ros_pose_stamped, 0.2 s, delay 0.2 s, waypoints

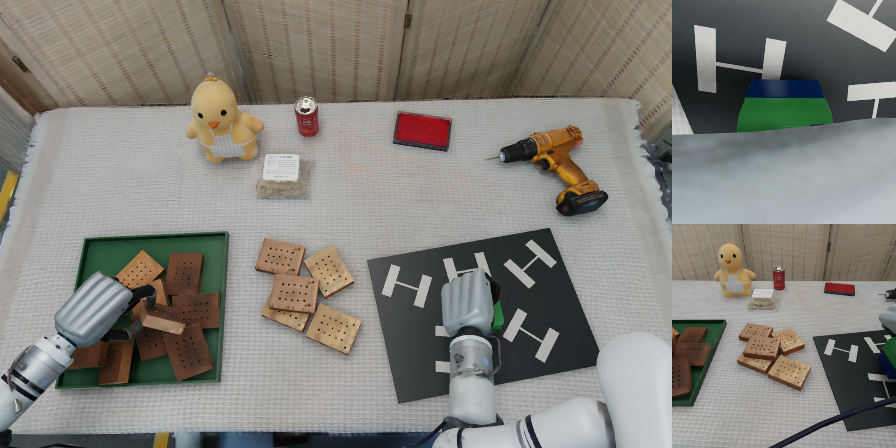R 380 -259 100, 1 -21 -98, 100 6 0, 62, tips -21 86 134, -30 138 150, -37 81 95, -41 87 70, -53 92 57. L 395 310 115, 7 -51 -85, 84 -43 33, 18, tips -3 97 117, 15 116 144, 23 82 97, 37 84 82, 59 86 88. Camera 197 -27 902, 41 1 -91, -3 -100 -2
right_pose: {position: {x: 0.3804, y: -0.2586, z: 0.0995}, orientation: {x: 0.682, y: 0.724, z: -0.072, w: 0.075}}
right_gripper: {position: 0.0623}
right_thumb: {thumb_x: -0.0210, thumb_y: 0.0861, thumb_z: 0.1342}
right_index: {index_x: -0.0301, index_y: 0.1376, index_z: 0.1495}
right_middle: {middle_x: -0.0366, middle_y: 0.0810, middle_z: 0.0946}
right_ring: {ring_x: -0.0412, ring_y: 0.0869, ring_z: 0.0703}
right_little: {little_x: -0.0534, little_y: 0.0915, little_z: 0.0574}
left_pose: {position: {x: 0.3953, y: 0.3104, z: 0.1149}, orientation: {x: 0.840, y: 0.471, z: -0.100, w: 0.250}}
left_gripper: {position: 0.0182}
left_thumb: {thumb_x: -0.0034, thumb_y: 0.0966, thumb_z: 0.1170}
left_index: {index_x: 0.0148, index_y: 0.1157, index_z: 0.1436}
left_middle: {middle_x: 0.0227, middle_y: 0.0818, middle_z: 0.0969}
left_ring: {ring_x: 0.0370, ring_y: 0.0839, ring_z: 0.0820}
left_little: {little_x: 0.0592, little_y: 0.0855, little_z: 0.0876}

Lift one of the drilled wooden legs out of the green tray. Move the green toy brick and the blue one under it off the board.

right_pose: {position: {x: 0.4033, y: -0.2422, z: 0.1058}, orientation: {x: 0.684, y: 0.722, z: -0.069, w: 0.075}}
right_gripper: {position: 0.0173}
left_pose: {position: {x: 0.4022, y: 0.2858, z: 0.1292}, orientation: {x: 0.842, y: 0.469, z: -0.094, w: 0.251}}
left_gripper: {position: 0.0000}
left_index: {index_x: 0.0148, index_y: 0.1152, index_z: 0.1434}
